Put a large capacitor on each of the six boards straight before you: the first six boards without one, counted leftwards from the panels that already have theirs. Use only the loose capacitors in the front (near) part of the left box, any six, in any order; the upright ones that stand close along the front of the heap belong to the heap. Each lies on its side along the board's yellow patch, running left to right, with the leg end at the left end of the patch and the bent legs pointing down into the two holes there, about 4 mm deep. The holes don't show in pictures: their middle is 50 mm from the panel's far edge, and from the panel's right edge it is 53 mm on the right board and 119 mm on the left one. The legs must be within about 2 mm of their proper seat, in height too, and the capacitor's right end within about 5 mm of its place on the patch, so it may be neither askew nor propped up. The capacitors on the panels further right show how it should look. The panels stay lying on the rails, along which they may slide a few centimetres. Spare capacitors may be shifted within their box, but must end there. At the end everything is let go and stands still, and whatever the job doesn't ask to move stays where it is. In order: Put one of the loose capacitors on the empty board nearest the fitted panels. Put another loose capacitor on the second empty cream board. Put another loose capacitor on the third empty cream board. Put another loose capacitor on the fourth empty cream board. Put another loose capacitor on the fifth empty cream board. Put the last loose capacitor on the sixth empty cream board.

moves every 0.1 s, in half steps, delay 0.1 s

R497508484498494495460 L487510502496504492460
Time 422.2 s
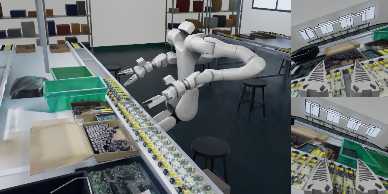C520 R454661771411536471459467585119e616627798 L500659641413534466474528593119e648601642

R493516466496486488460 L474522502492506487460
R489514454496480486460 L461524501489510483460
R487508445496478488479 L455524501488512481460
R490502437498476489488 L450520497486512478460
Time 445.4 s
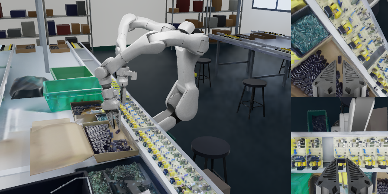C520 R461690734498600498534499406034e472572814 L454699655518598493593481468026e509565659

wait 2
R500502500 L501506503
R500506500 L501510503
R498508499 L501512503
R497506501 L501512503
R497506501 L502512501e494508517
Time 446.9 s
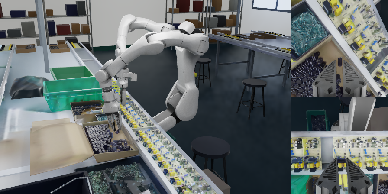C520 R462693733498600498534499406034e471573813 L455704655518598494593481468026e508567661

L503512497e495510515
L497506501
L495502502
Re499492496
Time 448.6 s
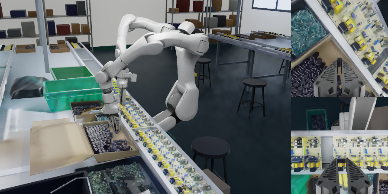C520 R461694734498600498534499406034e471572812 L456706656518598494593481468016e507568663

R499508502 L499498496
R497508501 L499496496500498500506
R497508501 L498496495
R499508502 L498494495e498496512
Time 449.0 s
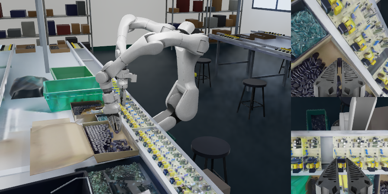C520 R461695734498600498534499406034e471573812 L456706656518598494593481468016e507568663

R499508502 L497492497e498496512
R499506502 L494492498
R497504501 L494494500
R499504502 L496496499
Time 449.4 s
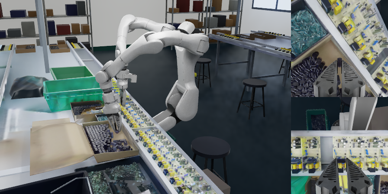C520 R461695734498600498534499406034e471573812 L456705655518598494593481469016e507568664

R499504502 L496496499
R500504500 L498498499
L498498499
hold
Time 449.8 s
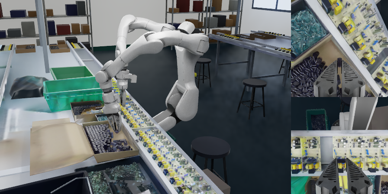C520 R461695734498600498534499406034e471573812 L456705655518598494593481469016e507568664

hold
hold
R498500499500502500520 L496480501
R500500500500502500520 L490460503
R502478501500500500513 L487438506504506501500
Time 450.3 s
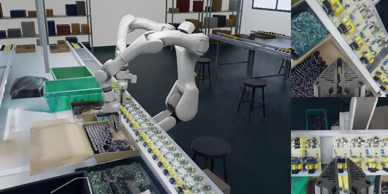C520 R461696734498600498534499406045e471573812 L455702655518598494593481468016e507566664

R501454503 L486426510508512503500
R501440492490480503500 L493434521523530508500
R502436477480460508500 L500448532533546514500
R507438462473446512500 L510462539538552518500
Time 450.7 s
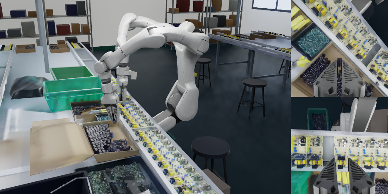C520 R461687733496600493546495411052e474571817 L453689660513599505585491448016e511558659

R507440449468440514500 L513466547538552519500
R511446444468438519500e526528553 L516472550536552523500
R513452445469438523500e523538548 L517474555535554527500
R519468445472440524500 L521478556533552528500
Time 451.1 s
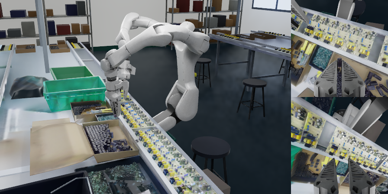C520 R460676721489594467581489442052e479573827 L455682672502596527558521421016e518554647

R518470441473442529500 L522478558532550530500e546504427
R517476434472444533500 L522480558531548534500e554514417
R517482434474448533500 L525488555531544534500
R514490431476456532500 L524492553525540532500
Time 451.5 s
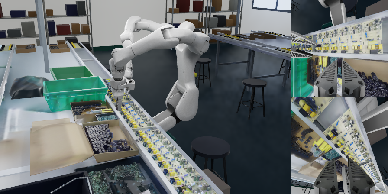C520 R461671708485582445598505481052e482580833 L458676684492588547518548414016e527555635

R511498432478460533500e509550511 L522494548522534529500
R510522440485476518500e491542489 L513494543517526525500
R509542450495492502500 L504492537514520522500
R499536461 L500496523507510511500
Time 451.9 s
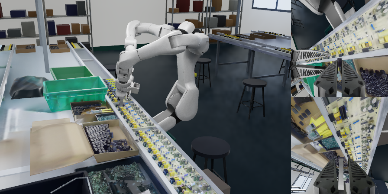C520 R462674695485574434598518498052e482587833 L461674693488580559490558420016e534558626

R497528473 L502502507
R497512484 L499504502e505510493
R496500492 Le505510493
R495494496 L506508500
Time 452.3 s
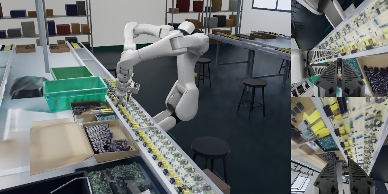C520 R462678692485574435598518498053e479588828 L461673694487579560488559420016e535559625

R495494496 L505506498
R495494496
R495494496
R496498499
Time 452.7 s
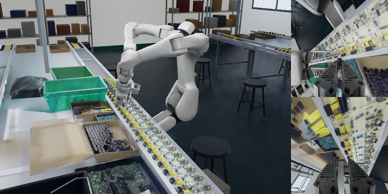C520 R461678692485574435598519498053e479588828 L461674694487579560489559420016e535560624

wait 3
R500496500
R500496500498500499500
hold
hold
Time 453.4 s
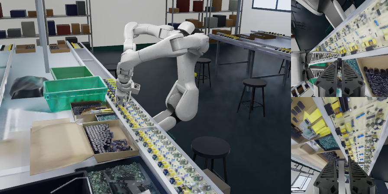C520 R461677692485574434598518497053e479588828 L461674694487579560489559420016e535560624

hold
hold
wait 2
R502500501500500500477
R502500501500500500477
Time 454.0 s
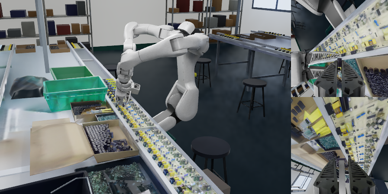C520 R461677692485573434598518498040e479588829 L461674694487579560489559420016e535560624

R502500501500500500490
hold
hold
hold
R500500500500500500507
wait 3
L500500500500500500514
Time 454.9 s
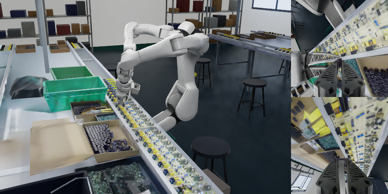C520 R461677692485573434598518498034e479588829 L461674694487579560488559420016e535560624

L500500500500500500511
L500500500500500500507
hold
hold
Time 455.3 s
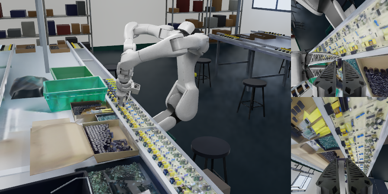C520 R461677692485573434598518498034e479588829 L461674694487579560488559420026e535560624

hold
L501490492
L504478482
L504468465493502502500
L502466452486504504500
R502496507503504492500 L501480430478506503500
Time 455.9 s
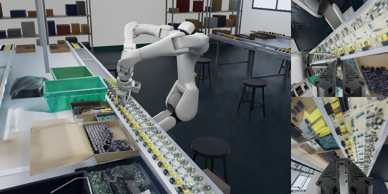C520 R461677692485573434598518498034e479588828 L462670688488582557487555418026e537557624

R502490513508508484500 L500494415473508503500
R496488518516516474500 L497504404472510503500
R494488517521522465500 L501508401472510501500
R495492521527528459500 L500512403475510500500
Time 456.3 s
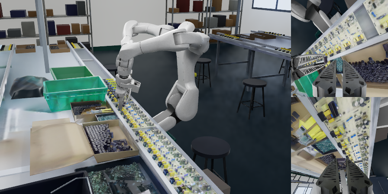C520 R464676695492580440599502490034e477584825 L463671672489590542481540410026e538553625

R496492524533530454500 L499516404475510500500
R493494527536534457500 L499518404475510500500
R495498528539538461500e470474411 L501520405475510500500
R498504535541544468500e478474416 L501524407475510500500
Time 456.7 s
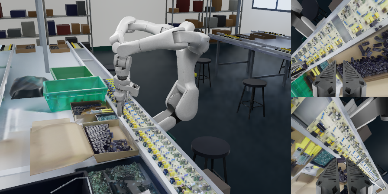C520 R465676701511592463587473458034e470575809 L463676649492597523474520406026e537552627

R502508537543546473500 L500526409475510498500
R498512542542550489500 L497530410475510498500e478496522
R495510539541554504500 L499534413477510498500e473498522
R498514535533554516500 L488528426478512501500
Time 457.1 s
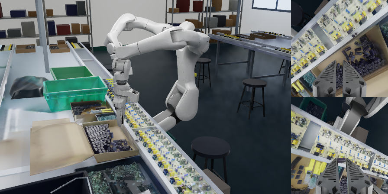C520 R467679710514598486560480422034e468568798 L465684629496600505468503405026e533553629

R498516535526552522500e508462494 L487530434479510499500
R503526535517540519500e504486506 L493540453484508499500
R505536534510528514500 L495548466486506497500
R505544523506514508500 L495546483492504497500
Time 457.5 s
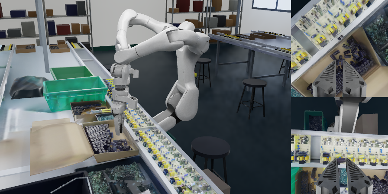C520 R467685717499600498536498407034e469563796 L464691618496600493462492408026e529556631

R504544508 L495544496
R504530501 L497526501
R504512499 L497510501
L496502501
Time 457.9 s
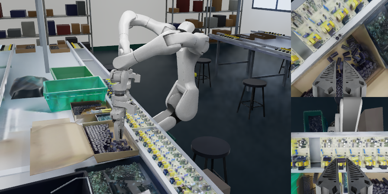C520 R467690719498600499534500406034e469565796 L464697617497600492462491408026e526559632

hold
hold
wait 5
R500502500500502500500 L501504498500498500500
R498504499500506500500 L501508498
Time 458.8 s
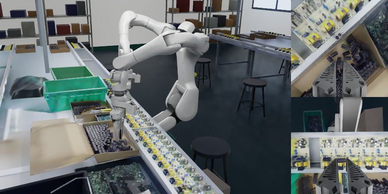C520 R467690719498600499534500406034e469565796 L463697617497600491462491408026e526559633

R500506500498506499500 L501512503502496501500
R502506501501506498500 L501510504
R503508503 L502510507
R501508503 L500510506
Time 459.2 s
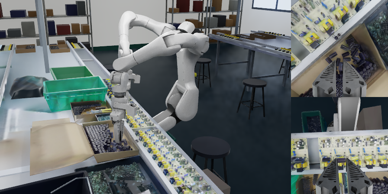C520 R467691718498600499531499405034e469565796 L463699616497600491463490408026e526561632

R501506503 L500512506
R499506502 L500510506
R499506502 L500510506
R499506502 L498510506
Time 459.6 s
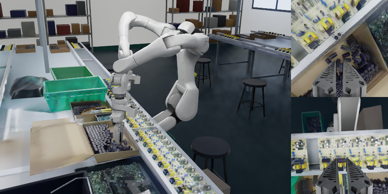C520 R467692718498600499530500405034e469566795 L463701616497600491463491408026e525562632

R499506502 L498510506
R499504502 L500508506
R500500500 L500500500
L500500500
